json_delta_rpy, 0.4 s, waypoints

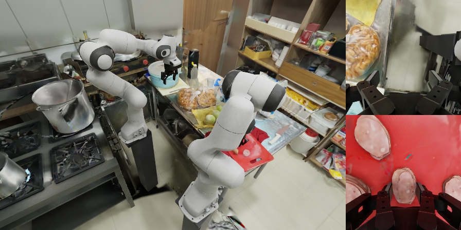R 445 -251 31, 0 -1 -100, -9 -100 1, 40. L 330 335 314, -1 0 -100, -100 0 1, 85. Camera -389 -502 976, 49 55 -67, 74 -67 0

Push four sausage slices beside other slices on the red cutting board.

{"right": {"position": {"x": 12.2, "y": 5.4, "z": 41.4}, "rotation": {"roll": 0.2, "pitch": 0.3, "yaw": 5.0}}}
